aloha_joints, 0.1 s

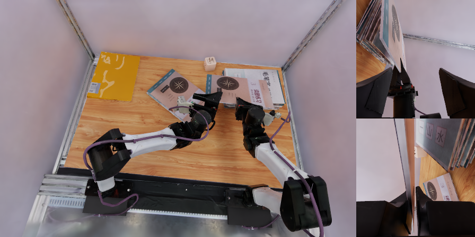R joints 12 76 33 22 18 93, 403 -241 180, 94 -12 -33, -34 -3 -94, 5. L joints -59 107 72 21 -40 -103, 357 -124 239, 93 -30 -20, 21 0 98, 77. Camera -42 17 921, 41 1 -91, 7 -100 2
[-1.031, 1.869, 1.249, 0.369, -0.706, -1.791, 0.92, 0.212, 1.320, 0.580, 0.390, 0.309, 1.623, 0.06]

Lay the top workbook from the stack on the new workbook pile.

[-1.039, 1.902, 1.254, 0.357, -0.679, -1.795, 0.93, 0.296, 1.278, 0.591, 0.394, 0.459, 1.667, 0.00]
